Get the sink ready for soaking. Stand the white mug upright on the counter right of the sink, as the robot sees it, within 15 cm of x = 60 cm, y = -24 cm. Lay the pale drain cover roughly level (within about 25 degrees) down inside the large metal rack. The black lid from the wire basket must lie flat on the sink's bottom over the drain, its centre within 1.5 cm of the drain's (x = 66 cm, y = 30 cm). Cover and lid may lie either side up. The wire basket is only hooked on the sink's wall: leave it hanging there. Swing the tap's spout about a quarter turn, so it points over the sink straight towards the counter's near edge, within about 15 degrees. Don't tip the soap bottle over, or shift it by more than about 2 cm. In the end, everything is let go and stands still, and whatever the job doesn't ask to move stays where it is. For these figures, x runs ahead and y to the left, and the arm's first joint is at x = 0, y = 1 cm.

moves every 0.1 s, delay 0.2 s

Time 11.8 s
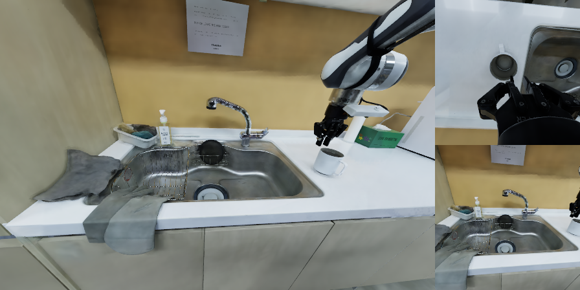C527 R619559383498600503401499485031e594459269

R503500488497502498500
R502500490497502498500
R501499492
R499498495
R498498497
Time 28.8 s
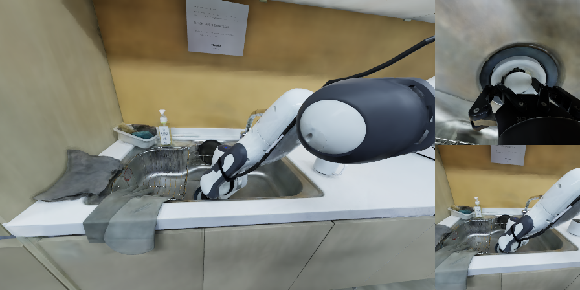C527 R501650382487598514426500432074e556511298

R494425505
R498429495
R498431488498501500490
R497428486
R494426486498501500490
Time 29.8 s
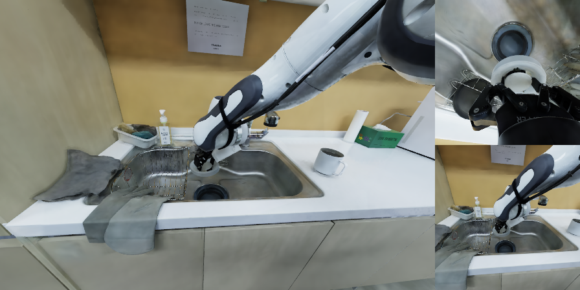C527 R489596388481596521428501430074e560485287

R504489487497502499490
R507499488497503499490
R507500489497503499490
R506498491497503499490
R505496493498502499490
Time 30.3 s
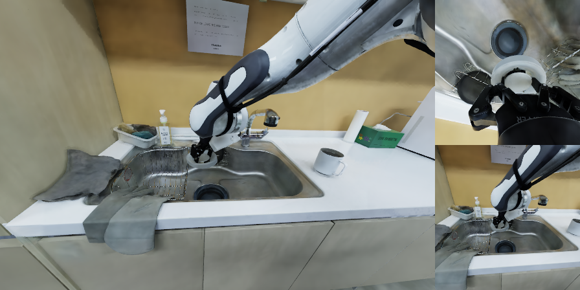C527 R489592387481596520428501430074e561481284

R504494495
R503495496
R502497498
hold
R501501501
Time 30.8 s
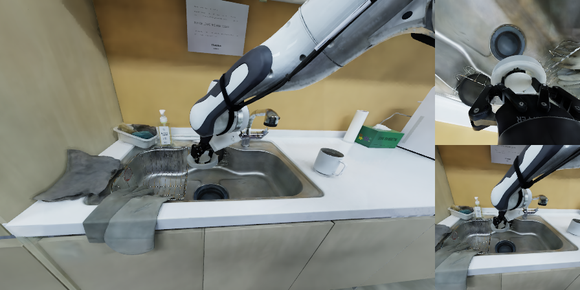C527 R490591384482597519427500432074e562479283

R501502502
R500502502
R499501502
R499501502
R498501502
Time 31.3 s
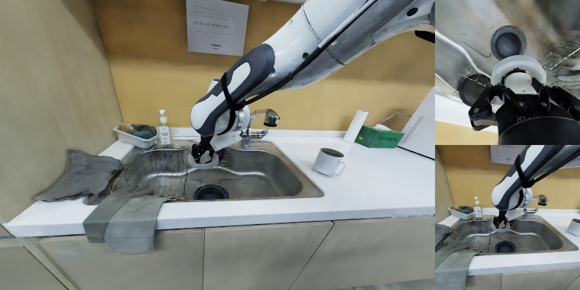C527 R490591384483597519427500432074e562479283

R498501502
R499501502
R499501502
R484500502
R469499502501500502490
R456499502502499502490
R448500502503499502490
R445501503503499502490
R445501504503500502490
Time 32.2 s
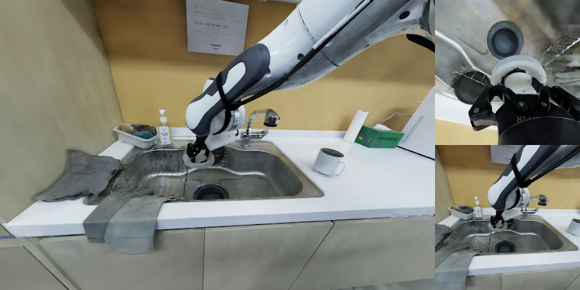C527 R481589384480596520427499431074e559481284

R446501506
R446501507503500501490
R447500508503500501490
R447506508503499501490
R448512508504499501490
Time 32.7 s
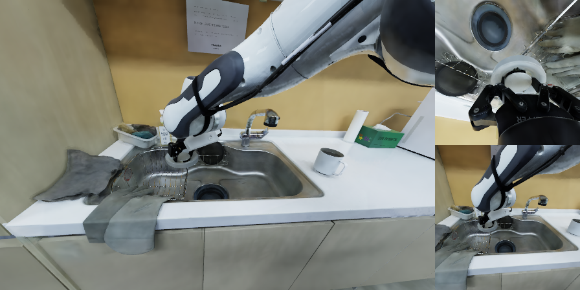C527 R462588382477595522428498431074e552489284

R449516508504499501490
R457528508504500500490
R463538508503500500490
R473537509503500499490
R480542509
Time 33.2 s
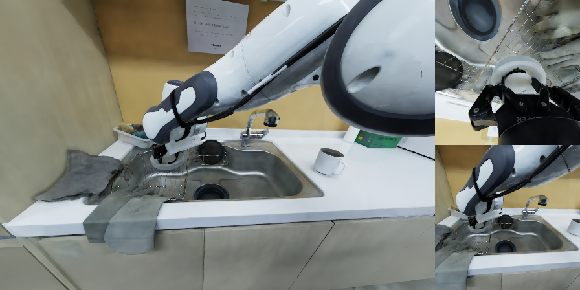C527 R447594382475594523428498431074e545501286

R486544508
R488539507
R489541506503499500490
R488543506504499500490
R488536506504499501490
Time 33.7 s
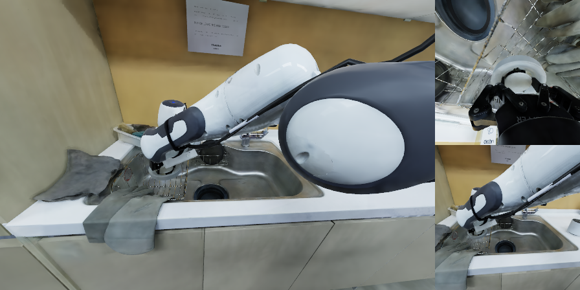C527 R445610383476594522428498431074e541514288

R488528506504499501490
R488520506505499501490
R489514505505499501490
R489511505505499501490
R490508504504499501515
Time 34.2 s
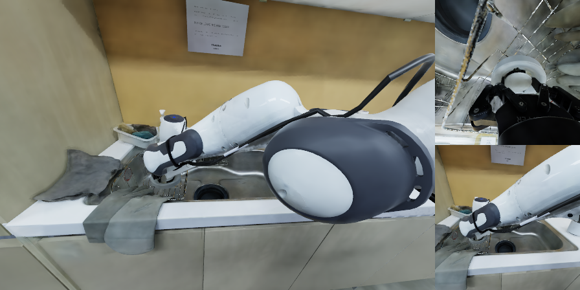C527 R444620384476595522428498431074e540523289

R491505503504499501515
R492505502504499500515
R492505502504499500509
R492504502504499500500
R493504501504499500500
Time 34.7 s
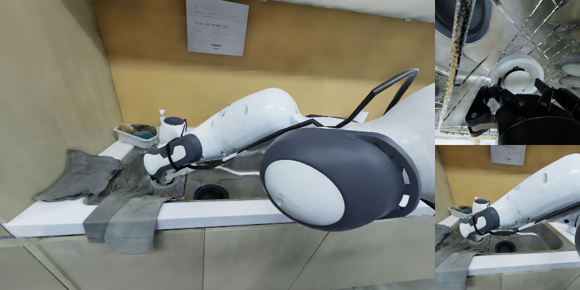C527 R443621384476594523428498431089e539526288

R493503501503499500500
R495503500
R498501501
hold
R501499502
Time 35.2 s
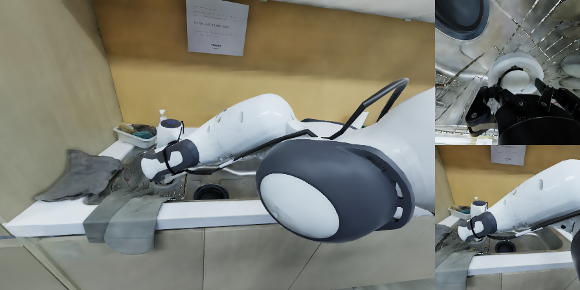C527 R441623384476594526428501430089e538527288

R501488500
R501477499
R503457499
R505439498
R511427497498498500492
